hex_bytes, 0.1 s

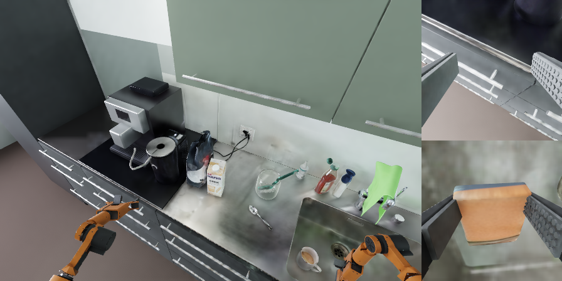R 541 991 245, 9 99 -4, 57 -2 82, 59. L -376 815 507, 1 68 74, 100 -2 0, 73. Base. Camera 1098, 0 66 75, 100 0 0

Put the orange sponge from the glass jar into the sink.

7EB8148778047F17DA58C800800800800800800000800800800
